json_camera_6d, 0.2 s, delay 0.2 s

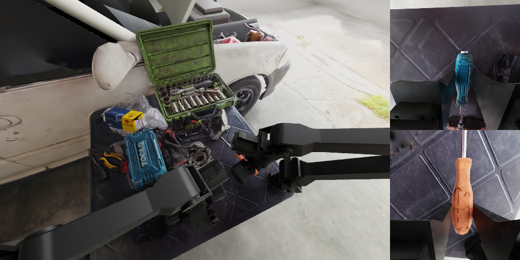R 208 139 543, 0 45 89, 82 -51 26, 25. L 7 243 467, 16 57 80, -91 40 -11, 21. Camera 572, 0 -55 -83
{"right": {"position": [0.208, 0.139, 0.543], "rotation": [-0.579, -0.728, 0.368, 0.815, -0.515, 0.265], "gripper": 0.025}, "left": {"position": [0.007, 0.243, 0.467], "rotation": [0.385, 0.714, -0.585, -0.909, 0.402, -0.107], "gripper": 0.021}}

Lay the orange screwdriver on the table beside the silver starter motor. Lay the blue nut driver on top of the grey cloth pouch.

{"right": {"position": [0.204, 0.138, 0.535], "rotation": [-0.585, -0.730, 0.354, 0.811, -0.519, 0.270], "gripper": 0.015}, "left": {"position": [0.007, 0.243, 0.468], "rotation": [0.386, 0.714, -0.584, -0.909, 0.403, -0.107], "gripper": 0.012}}
